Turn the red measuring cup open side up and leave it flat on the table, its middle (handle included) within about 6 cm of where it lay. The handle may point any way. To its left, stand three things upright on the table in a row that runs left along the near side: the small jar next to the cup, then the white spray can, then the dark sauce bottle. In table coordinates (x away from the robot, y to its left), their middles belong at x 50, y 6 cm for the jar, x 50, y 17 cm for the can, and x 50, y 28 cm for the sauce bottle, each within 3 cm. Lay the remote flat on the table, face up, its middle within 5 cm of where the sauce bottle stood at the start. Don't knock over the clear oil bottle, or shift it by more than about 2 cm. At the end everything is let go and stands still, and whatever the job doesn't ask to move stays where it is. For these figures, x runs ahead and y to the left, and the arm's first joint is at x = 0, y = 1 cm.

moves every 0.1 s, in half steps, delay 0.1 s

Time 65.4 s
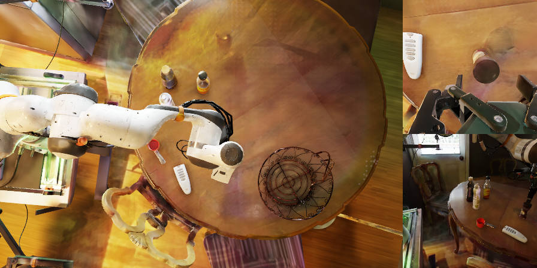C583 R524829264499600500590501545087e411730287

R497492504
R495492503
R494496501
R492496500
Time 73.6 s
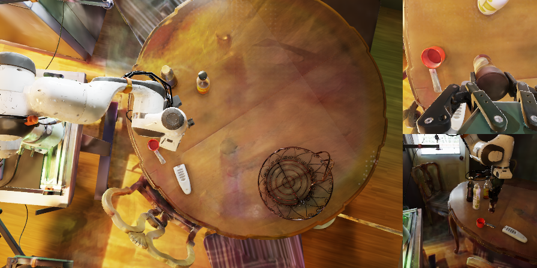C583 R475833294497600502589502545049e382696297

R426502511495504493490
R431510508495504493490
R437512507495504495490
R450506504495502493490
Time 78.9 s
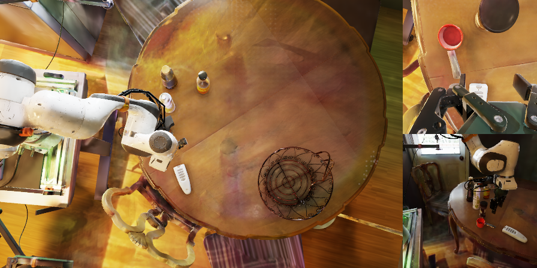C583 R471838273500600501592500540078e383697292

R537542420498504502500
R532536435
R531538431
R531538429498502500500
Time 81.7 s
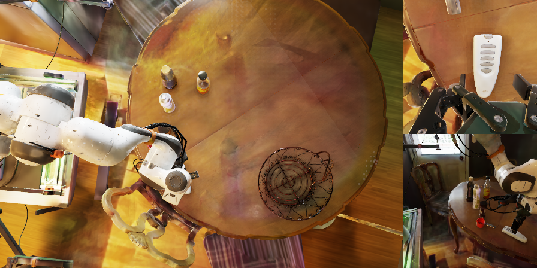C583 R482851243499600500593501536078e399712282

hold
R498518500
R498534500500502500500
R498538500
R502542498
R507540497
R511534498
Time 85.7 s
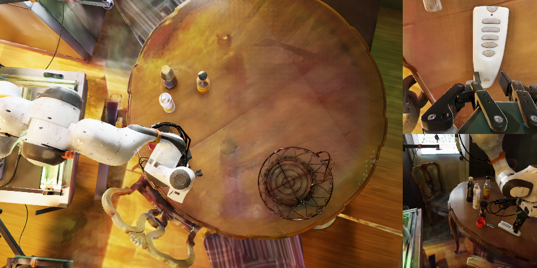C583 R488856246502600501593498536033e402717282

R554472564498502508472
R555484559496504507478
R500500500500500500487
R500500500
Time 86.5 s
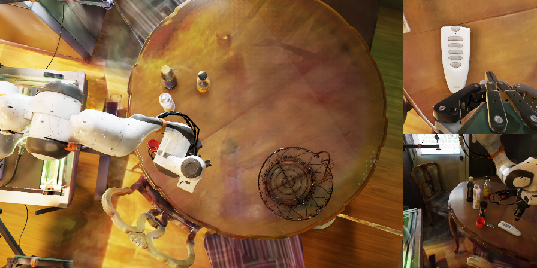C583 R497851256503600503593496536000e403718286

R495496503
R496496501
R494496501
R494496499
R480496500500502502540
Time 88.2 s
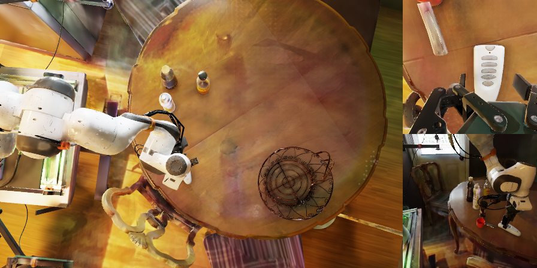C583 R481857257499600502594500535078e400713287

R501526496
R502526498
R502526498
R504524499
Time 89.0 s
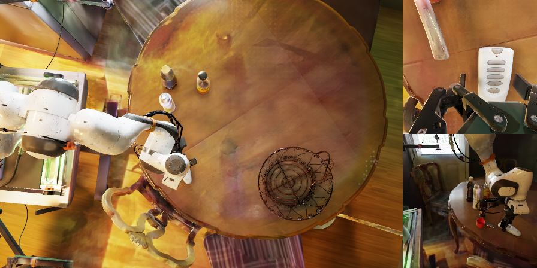C583 R480861257499600501594501535078e401715287

R511508498
R511506498498504500460
R511506498500504500460
R508506500500504500460
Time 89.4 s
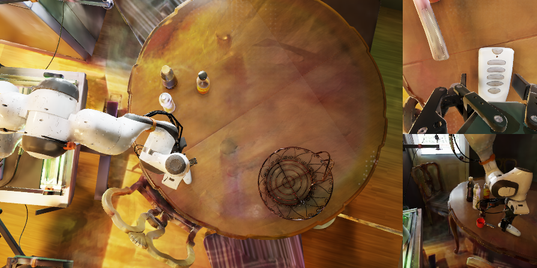C583 R480862257499600500594501534071e402715287

R506506499500502500460
R504506499500502500460
R500500500500500500460
R500498502500500500460
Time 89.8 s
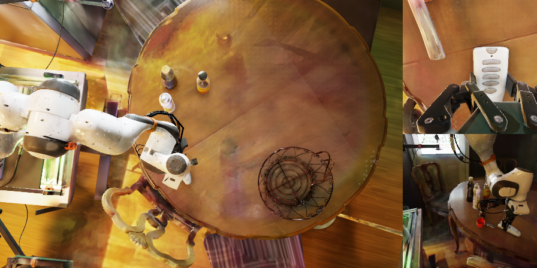C583 R481862256499600500594500534049e402716287

R500498502500500500460
hold
hold
hold
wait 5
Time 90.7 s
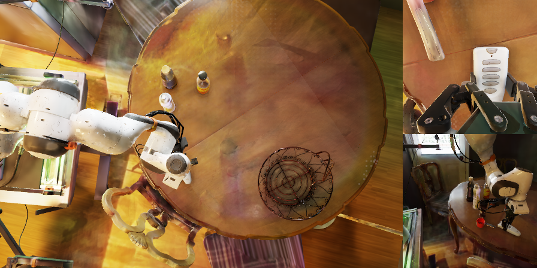C583 R481862257500600500594500534049e402715287

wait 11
R505468503
R513436507
R536428524
R553432540
R567446549
R550470535
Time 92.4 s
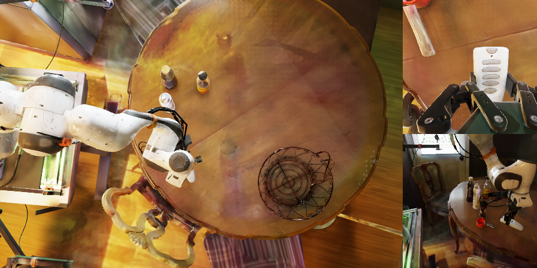C583 R487853260502600501594498533049e400713289

R553488532497500505490
R559502529496500507490
R573510534494500507490
R561514523494498507490
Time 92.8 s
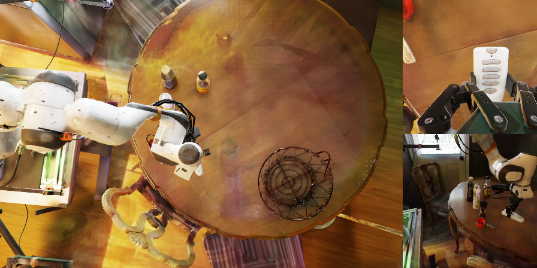C583 R495849267502600502595498532049e401714292

R564516528495498505490
R567516532495498505490
R577514541495498505490
R563512532495498505490
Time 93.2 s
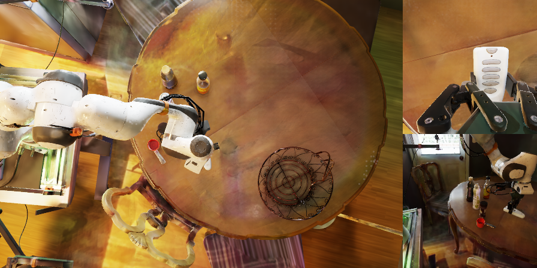C583 R504849273501600502595498533049e405720294

R557528530495498505490
R548540524495498505490
R545546520495500505490
R541546519497500505490
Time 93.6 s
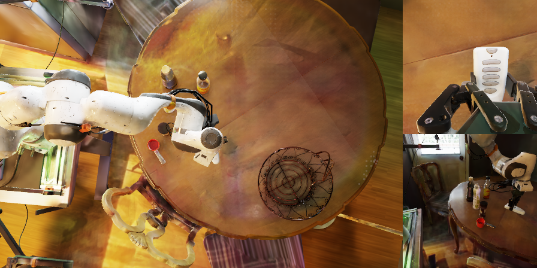C583 R513851280501600502594498533049e409727296

R532536513
R521534506
R514532501
R506532499
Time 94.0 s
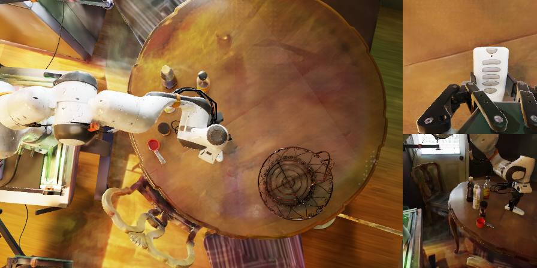C583 R516856282501600501594499533049e412732297

R504530499
R502530498
R504528499
R505528497
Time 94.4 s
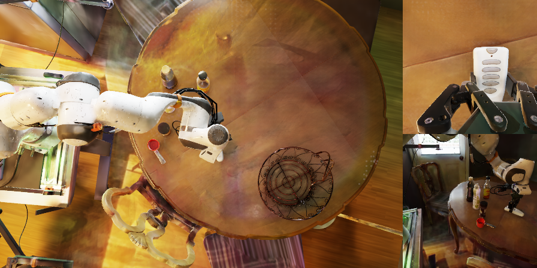C583 R516859282500600501594500533049e412735297

R505524497
R505518497
R507514497
R507510497
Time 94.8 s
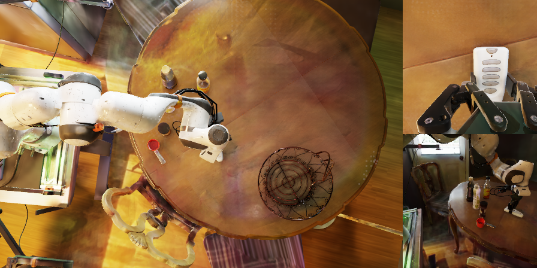C583 R516861282500600500594500533049e413736297

R507510497
R505510497
R503510496
R500508498
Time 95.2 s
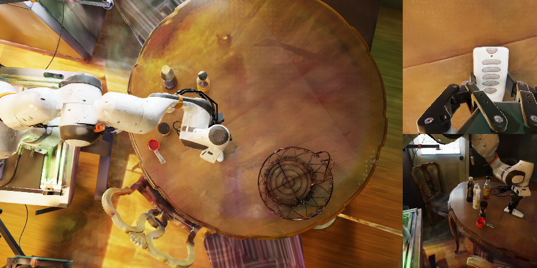C583 R517861282500600501594500533049e413737297

hold
hold
hold
hold
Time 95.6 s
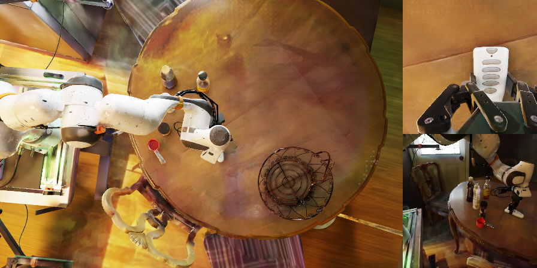C583 R517862281500600500594500533049e414738296

hold
R498498502500500500524
R498498500500500500524
R498498502500500500524
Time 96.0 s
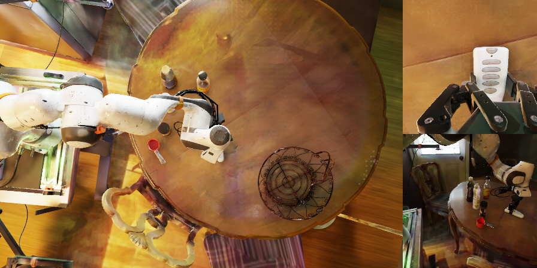C583 R517862281499600500594501533052e414738296

R498498500500500500518
R498498500500500500509
hold
hold
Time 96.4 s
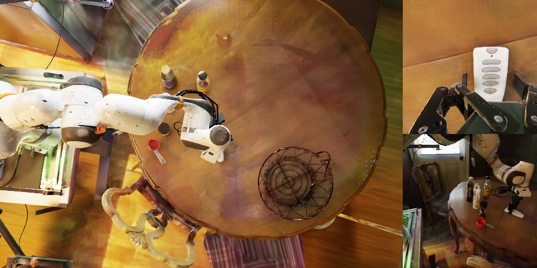C583 R517862281499600500594501533073e414738296

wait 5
R500466492500500500505
R504432482500500500505
R505388478500500500509
R503356476500498502506
R497354483500498502509
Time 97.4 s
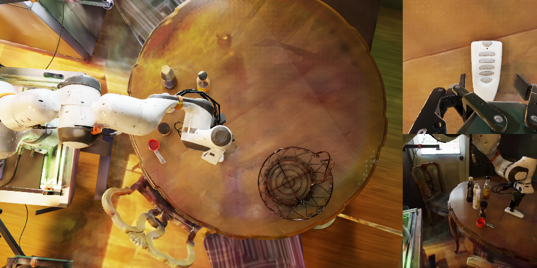C583 R519853280500600500595500533081e412734295

R494364491500498502505
R491414496
R488460498
R488494498
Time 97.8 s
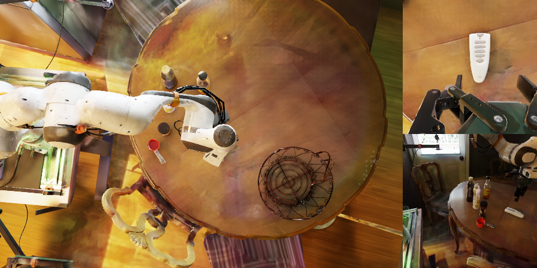C583 R520833278500600501595500533088e408725294

R489510496
R491512496
R496506497
hold
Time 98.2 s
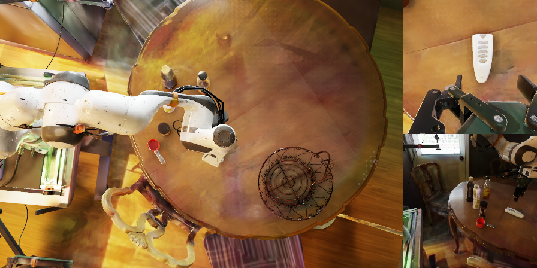C583 R518834278498600501595502533088e408724294

R504498499
R506498499
R504498499
R504500499
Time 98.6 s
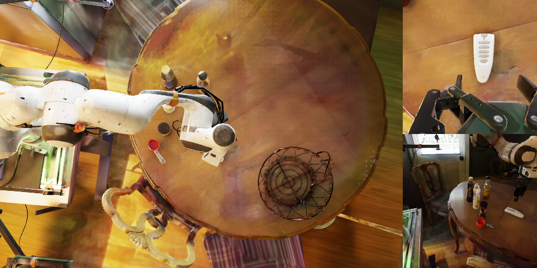C583 R518834278498600500594502533088e408724295

hold
hold
hold
hold
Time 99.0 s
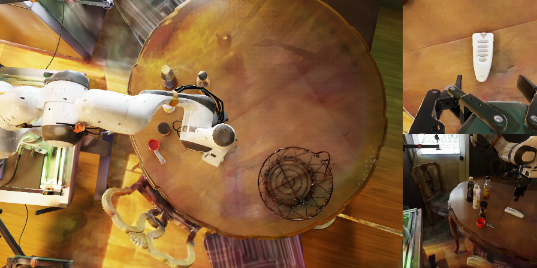C583 R518833278499600500594501533088e408724295

hold
hold
hold
hold
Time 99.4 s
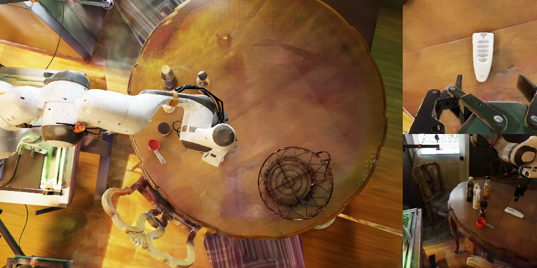C583 R518834278499600500594501533088e408724295

hold
hold
hold
hold
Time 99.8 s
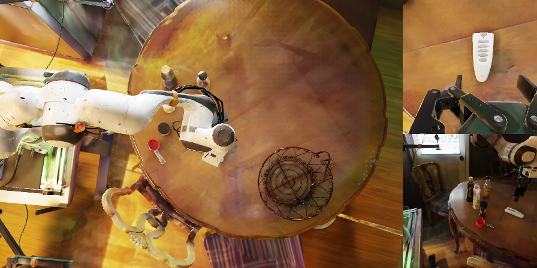C583 R518834278499600500594501533088e408724295

hold
hold
hold
hold
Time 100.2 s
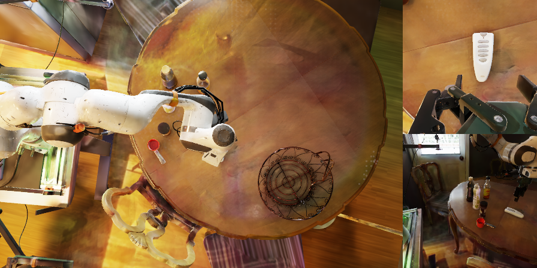C583 R518834278499600500594501533088e408724295

done
